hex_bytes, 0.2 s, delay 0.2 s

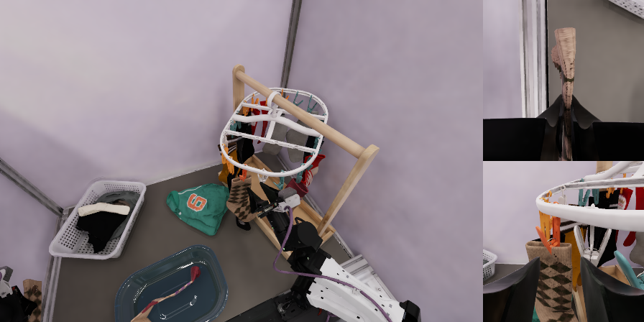R 47 543 388, -44 -37 82, 87 6 49, 42. L -626 749 110, -26 73 63, 92 -1 39, 4. Camera 916, 0 73 68, 100 0 0

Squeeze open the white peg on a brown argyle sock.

8008008008008008008437A980190C7E273A808FFF
